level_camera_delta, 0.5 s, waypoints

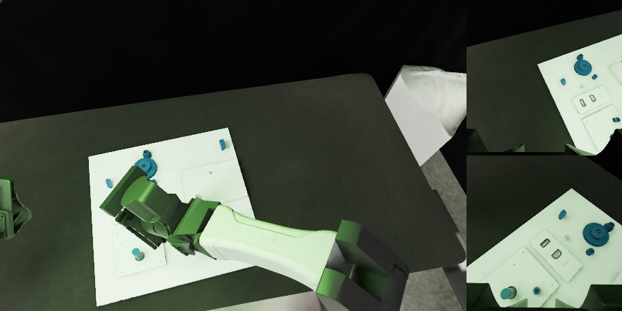R -173 722 256, -60 70 38, 50 -3 86, 34. L -407 619 240, 13 72 68, 99 -2 -16, 51. Camera 827, 0 86 51, 100 0 0

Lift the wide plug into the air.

R550485576519528520499 L500500500500500500499
